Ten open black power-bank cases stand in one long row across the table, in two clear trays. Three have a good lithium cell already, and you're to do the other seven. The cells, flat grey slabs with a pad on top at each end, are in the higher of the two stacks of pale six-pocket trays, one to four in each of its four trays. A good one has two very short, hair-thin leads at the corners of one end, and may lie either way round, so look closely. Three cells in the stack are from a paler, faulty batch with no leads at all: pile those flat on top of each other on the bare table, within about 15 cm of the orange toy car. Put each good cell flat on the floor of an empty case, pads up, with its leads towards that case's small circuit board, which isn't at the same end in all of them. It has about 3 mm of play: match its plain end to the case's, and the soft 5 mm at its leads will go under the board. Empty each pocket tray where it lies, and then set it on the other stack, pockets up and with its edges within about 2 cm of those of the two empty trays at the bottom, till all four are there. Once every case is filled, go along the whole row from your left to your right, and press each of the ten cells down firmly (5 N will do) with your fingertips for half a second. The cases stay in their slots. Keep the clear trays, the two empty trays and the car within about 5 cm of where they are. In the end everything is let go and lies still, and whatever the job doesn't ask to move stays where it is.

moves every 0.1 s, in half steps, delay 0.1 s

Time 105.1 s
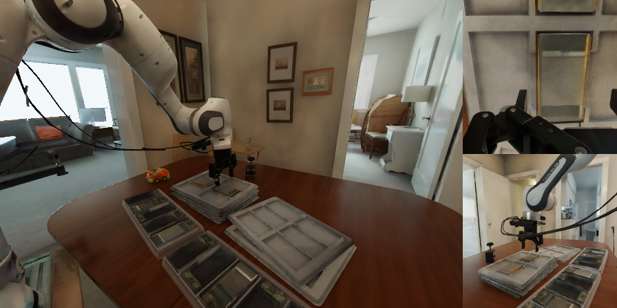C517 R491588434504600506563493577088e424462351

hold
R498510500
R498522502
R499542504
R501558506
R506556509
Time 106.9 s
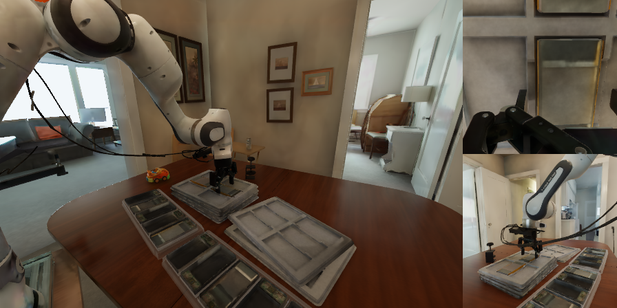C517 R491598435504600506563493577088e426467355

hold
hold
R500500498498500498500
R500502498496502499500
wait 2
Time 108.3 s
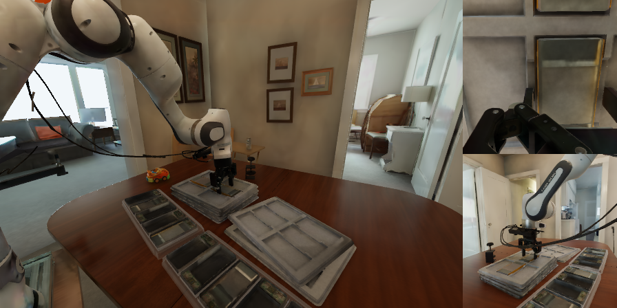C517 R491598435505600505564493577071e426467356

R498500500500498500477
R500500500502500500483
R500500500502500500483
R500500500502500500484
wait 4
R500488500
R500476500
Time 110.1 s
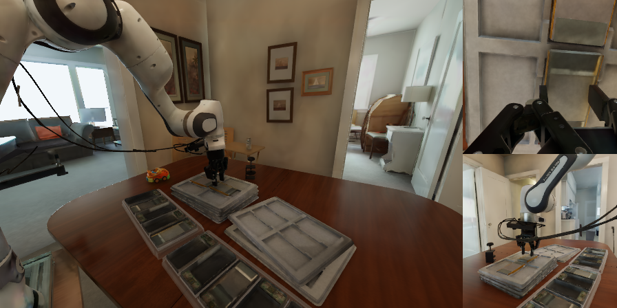C517 R478590438503600506547494588044e420460352

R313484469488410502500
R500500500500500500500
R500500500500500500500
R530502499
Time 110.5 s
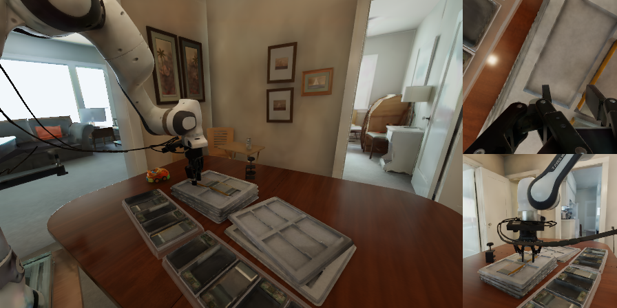C517 R463589438501600504528496596043e415456350

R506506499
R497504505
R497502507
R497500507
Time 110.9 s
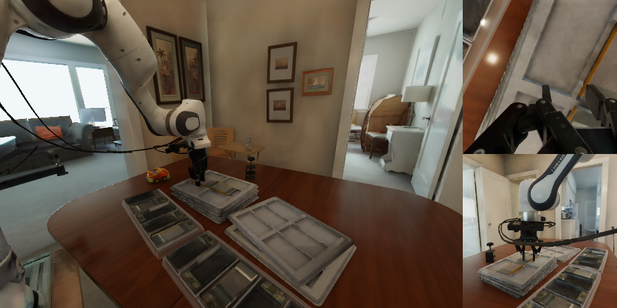C517 R464590438501600503527497596043e415457351

R499500506
hold
hold
hold
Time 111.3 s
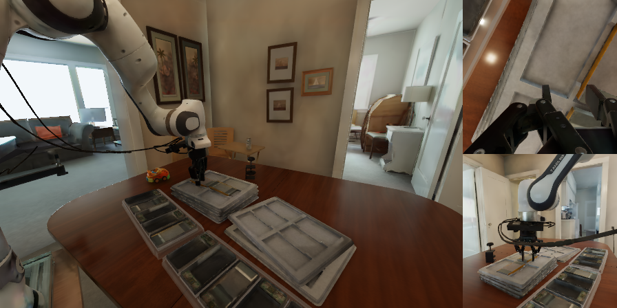C517 R464590438501600503526497596043e416457351

hold
hold
hold
hold
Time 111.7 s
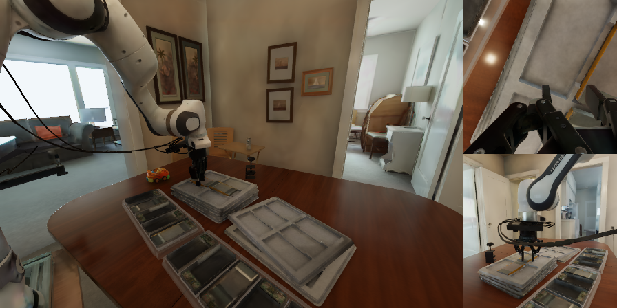C517 R464590439501600504526496596043e416457351

R506488497500504502540
R514478496500508502540
R548482494503526506540
R580488491505542507533
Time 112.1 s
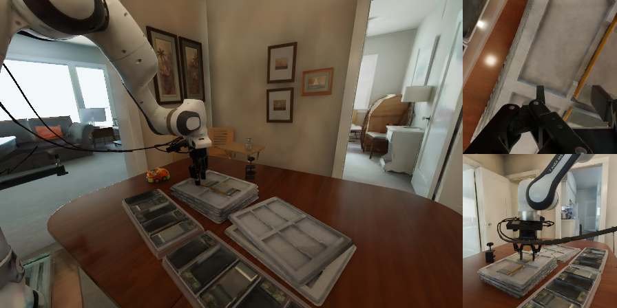C517 R465589439500600504529496596059e416457351

R606506491507556507524
R620526491507562509515
R603544496505550507506
R585556503503534504500
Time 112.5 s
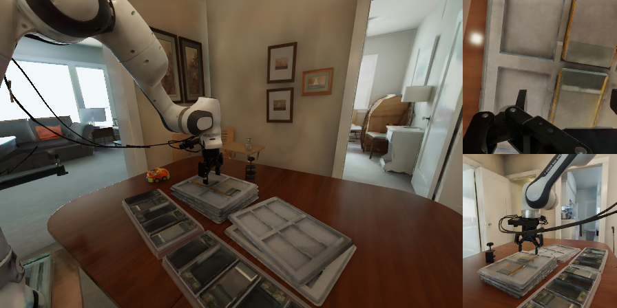C517 R479588437497600509551494586088e421460351

R554552508500520502500
R530542513502512500500
R516524514502508498500
R510510511502506498500
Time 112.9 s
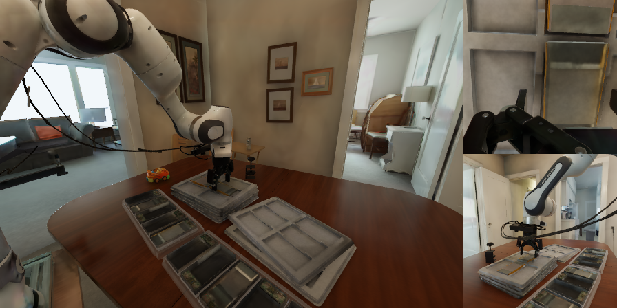C517 R487596437496599510559495581088e427465353

R509500507502506498500
R507498505502506498500
R505498503502506498500
R504500501500506498500
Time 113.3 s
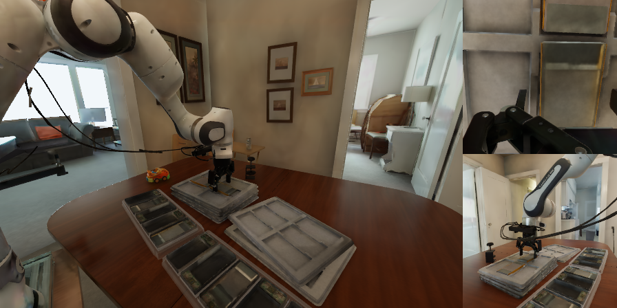C517 R487597438496599510560494580088e427466354

R504500501
hold
hold
hold
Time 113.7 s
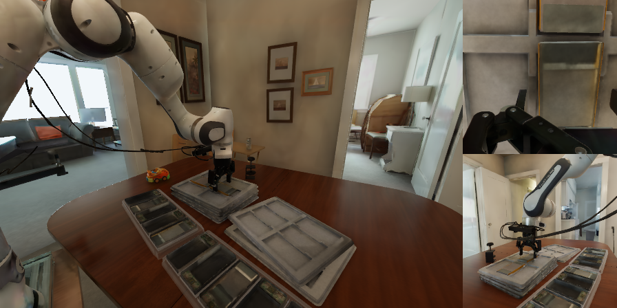C517 R488596438496599511562494579088e427466354

hold
hold
R506504499499496496500
R508508499499494496500
R508508499497494496500
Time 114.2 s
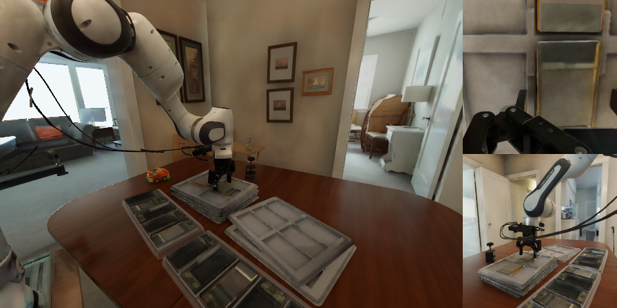C517 R488597438497599511562493578088e427467354

R506506497497496496500
R504502499
hold
R500498500500496500500
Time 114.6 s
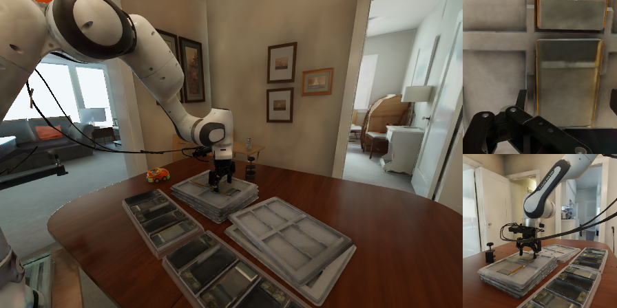C517 R489598438497599510561493579088e427467355

hold
R500498498500498500460
R500498498500498500460
R500498498500498500460
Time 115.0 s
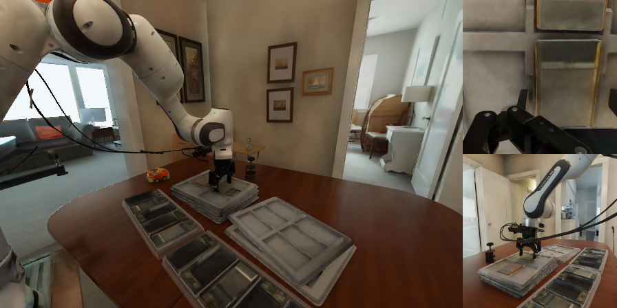C517 R489597438498599510561493579081e427467355

R500498498500498500468
R500498498500498500477
R500498498500498500483
R500498498500498502483
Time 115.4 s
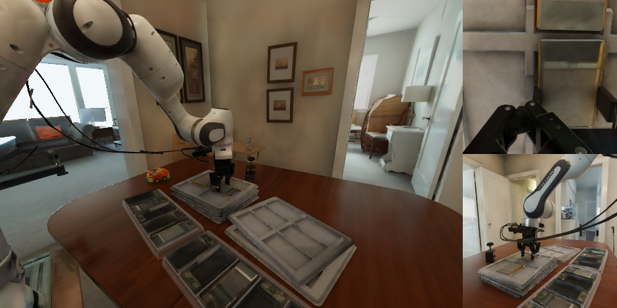C517 R489597438498599510561493579061e427467355

R500498498500498502483
hold
hold
hold
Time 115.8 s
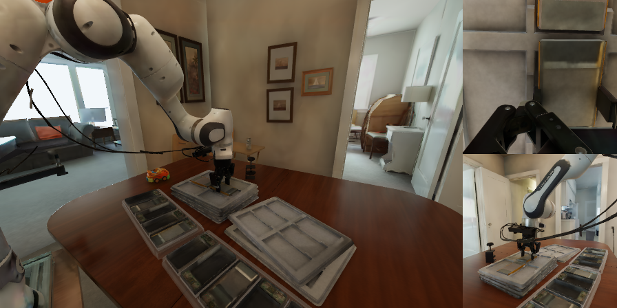C517 R489597438498599510560493580061e427467355

hold
R500488500
R500476500
R498456500
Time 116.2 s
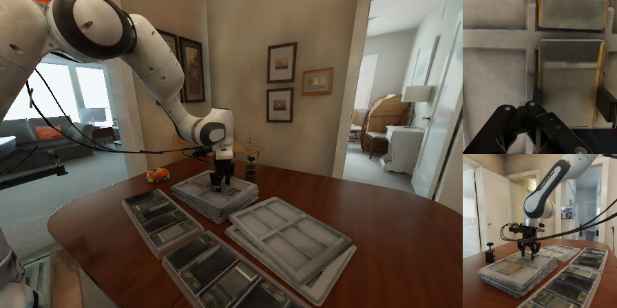C517 R489597438497599510560493580061e427467354

R496440501
R474436500498492500490
R449440496498486500490
R408456492496470501490
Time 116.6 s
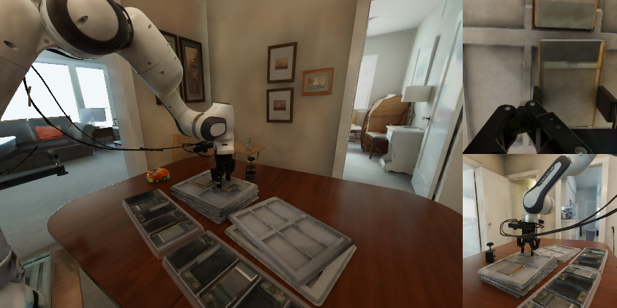C517 R489592439497599510558493581061e426465353

R372470486494458499490
R340484477491440497490
R321490472489428496490
R315492471489416494490
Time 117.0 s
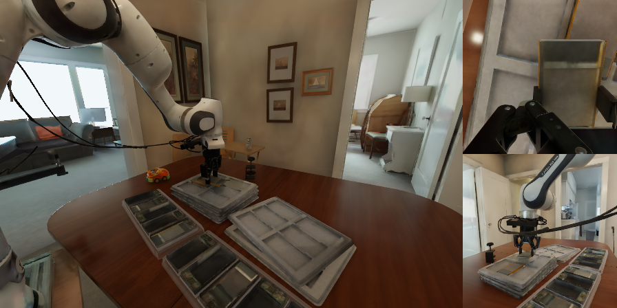C517 R473589440494600507537496593061e421460351

R315490469491410491490
R321490468493408491490
R325490467494408489490
R329492468496410488490
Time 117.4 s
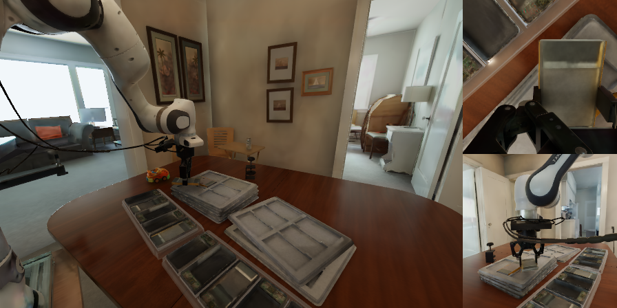C517 R445589439494600499490501600061e413455349

R331494470496412486490
R337498471498422488490
R346502474500430488490
R369516476502448489490
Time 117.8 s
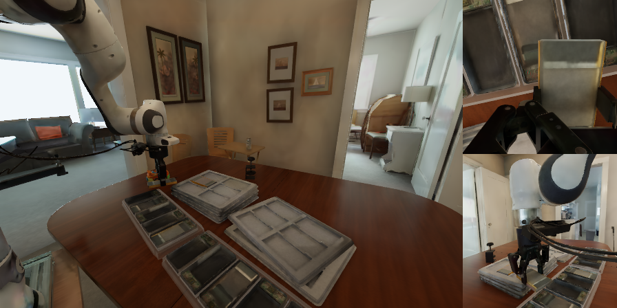C517 R418590437499600494448504585061e404451349

R389528479503462491490
R424542482503480493490
R449550486503492495490
R472548492
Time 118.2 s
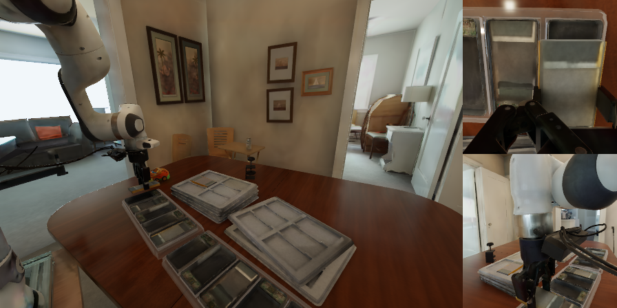C517 R401594435503600494431507572061e400451350

R487544496
R496530499
R498516500504504499490
R496506503504504497490
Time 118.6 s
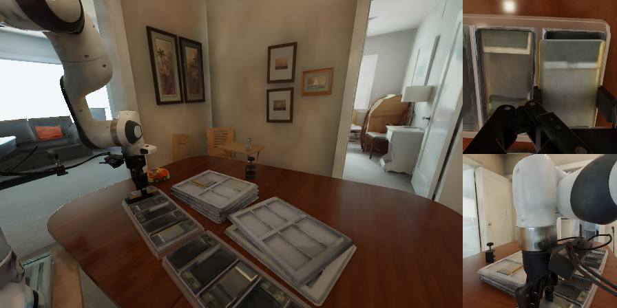C517 R399600434503600494430507571061e400452353

R494502503504504497490
R494502503504504497490
R494502503504504497490
R496502501
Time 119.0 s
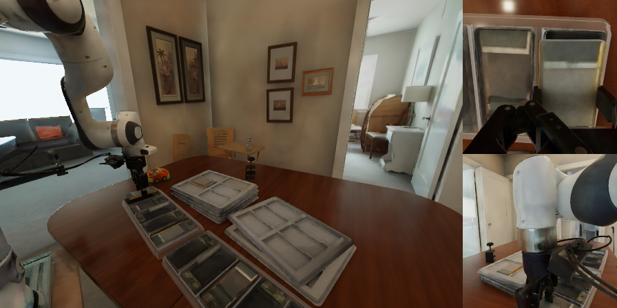C517 R399600434503600495431506572061e400453353

R498502498
R499500496
R501500496
R501498496
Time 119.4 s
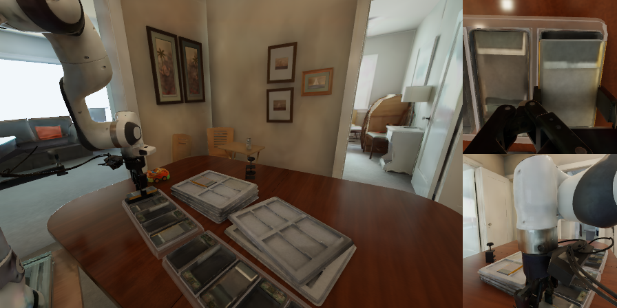C517 R398600435504600495432506573061e400453353

hold
hold
hold
hold
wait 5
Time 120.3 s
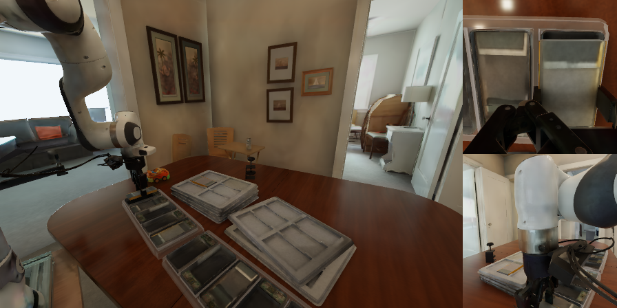C517 R399600434504600496432506573061e400453353

hold
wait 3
R498510502
R498518502500500498490
R498520502
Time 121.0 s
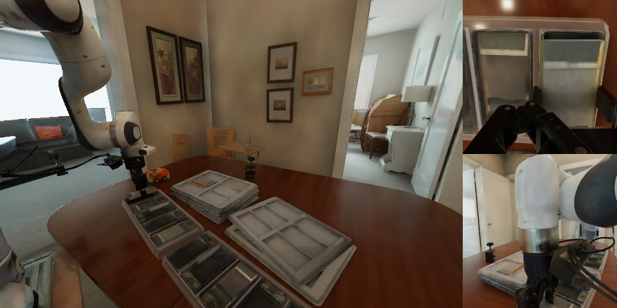C517 R399600434505600496432506573061e399452353

R499526504
R497530507
R499528506
R499526506
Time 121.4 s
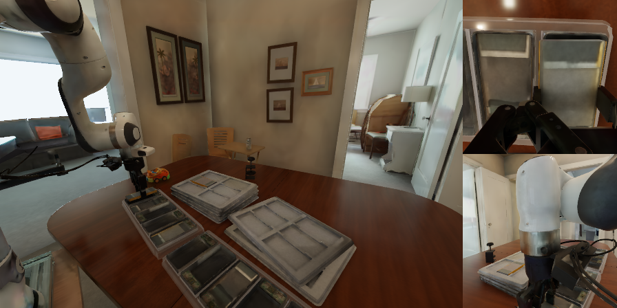C517 R399601434506600496431507572061e399453353

R499520508
R499516508
R495512509
R493512509
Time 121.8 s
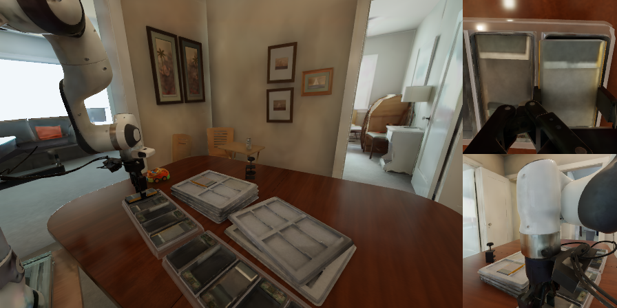C517 R398602433506600496431507572061e400453354

R491510507
R491510507
R495510507
R497510507
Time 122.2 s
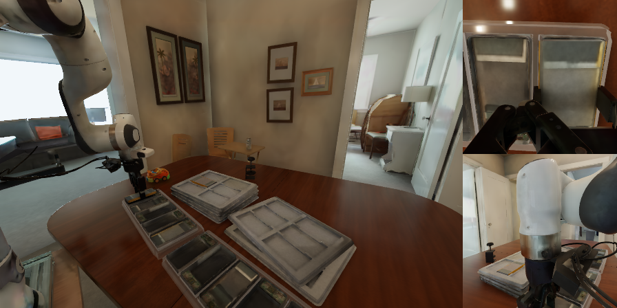C517 R397603433506600496431507573061e399453354

R499510506
R499510506
R499508506
R499506506
R499506506
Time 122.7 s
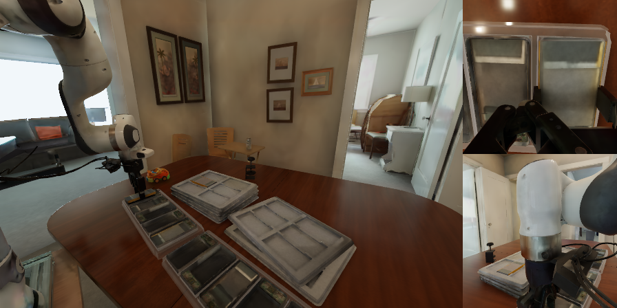C517 R397603434506600496432507573061e399454355

R499506506
R499506506
R499504504
hold
hold
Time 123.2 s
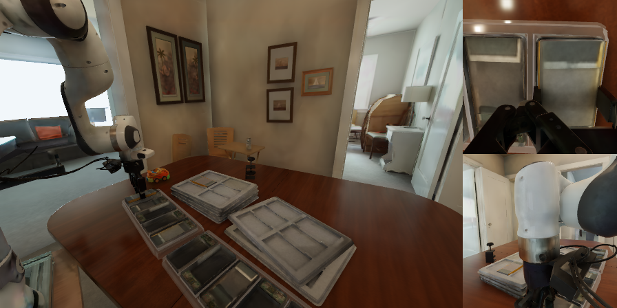C517 R397604435505600496432507573061e400454356

hold
hold
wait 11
R502500498498500500514
R502500498498500500511
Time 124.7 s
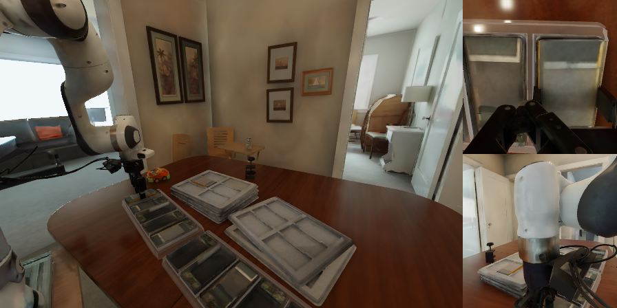C517 R397604435505600496432507573061e400454356

R502500498498500500511
hold
hold
hold
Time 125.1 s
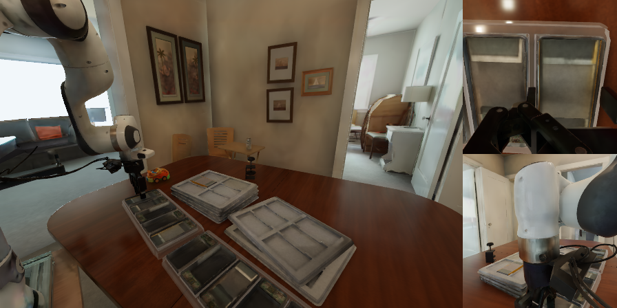C517 R397604434505600495432507573071e400454356

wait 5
R500488500500494500517
R500478500500490502517
R517454507502472502515
R536432510502458502505
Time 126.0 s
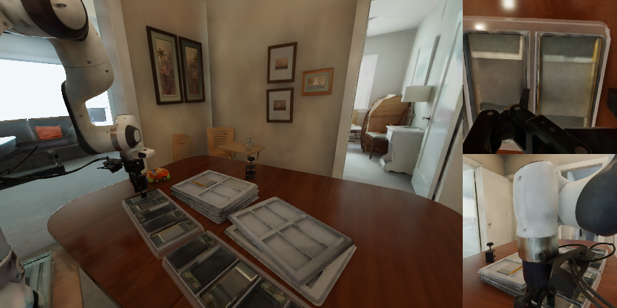C517 R397603435505600495429507570086e400454355

R576424520502436502500
R605426526503418504500
R622446531501404504500
R625468535501396506500
